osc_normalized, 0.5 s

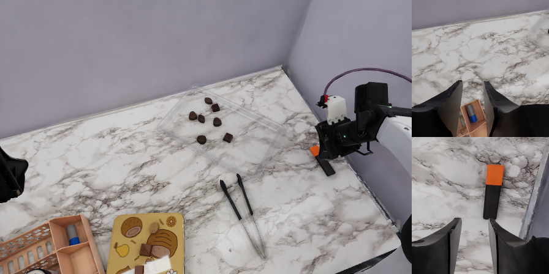R 348 -460 99, 41 5 -91, 7 -100 -3, 35. L 435 251 336, 89 -17 -42, -19 -98 1, 30. Camera 122 -9 765, 50 -18 -85, -33 -94 0

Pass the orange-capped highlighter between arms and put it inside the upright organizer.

[-0.066, -0.074, -0.060, 0.001, 0.027, -0.052, 0.21, 0.000, 0.000, 0.000, 0.000, 0.000, 0.000, 0.31]
